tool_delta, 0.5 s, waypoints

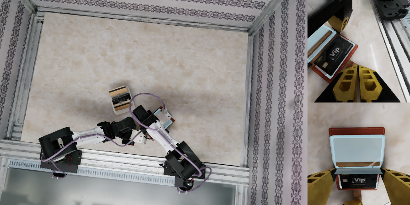R 7 1430 144, 14 98 13, 68 -1 -73, 92. L -65 1432 81, 67 73 -17, -25 0 -97, 0. Camera 1451, 0 98 18, 100 0 0

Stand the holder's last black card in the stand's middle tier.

R500501501499499501487 L486500507499496499500
